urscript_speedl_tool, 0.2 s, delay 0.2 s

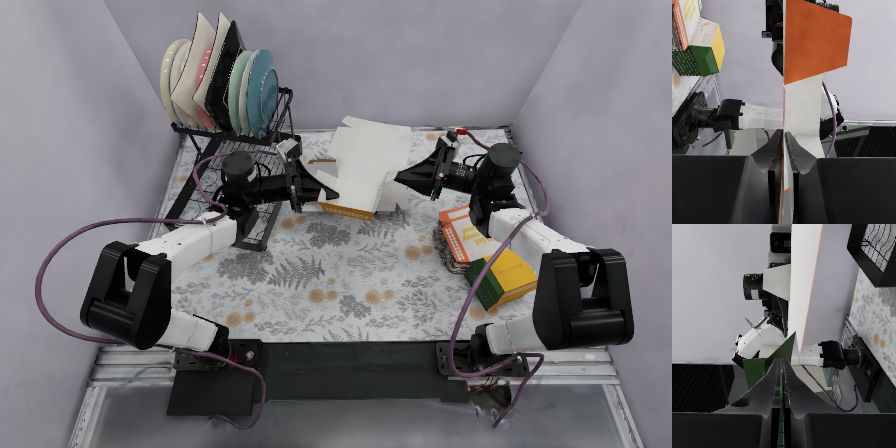R 121 553 450, -94 -1 35, -1 100 0, 0. L -18 563 411, 99 0 17, 0 -100 2, 2. Camera 849, -2 86 52, 100 2 0

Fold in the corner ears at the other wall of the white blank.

speedl(in_tool([0.002, 0.001, 0.001, -0.03, 0.02, 0.00]), a=5) # right
rq_move(255) # right
speedl(in_tool([0.000, 0.000, 0.000, 0.00, 0.00, 0.00]), a=5) # left
rq_move(255) # left
